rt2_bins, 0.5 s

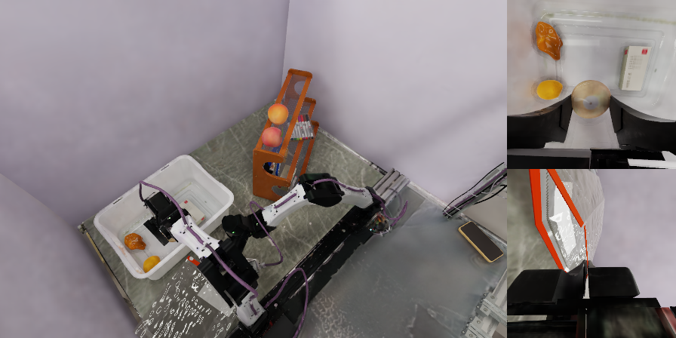R 210 312 71, -38 88 -28, -10 26 96, 2. L 420 332 107, 55 7 -83, 11 -99 -1, 69. Camera -76 389 1049, 43 -39 -81, -68 -74 0

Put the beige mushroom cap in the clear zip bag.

0 128 128 128 128 128 128 255 129 128 128 128 127 128 99
